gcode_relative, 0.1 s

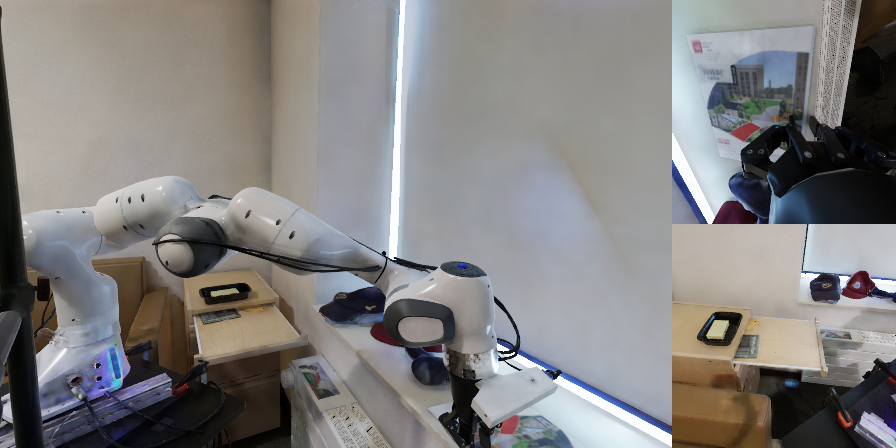R 224 -800 67, 14 -13 -98, -71 67 -19, 30. Camera -380 -806 543, 88 45 -13, 45 -89 2

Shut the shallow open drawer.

G91 G1 X0.6 Y5.1 Z13.4 A0.0 B0.0 C-0.6 S29.8
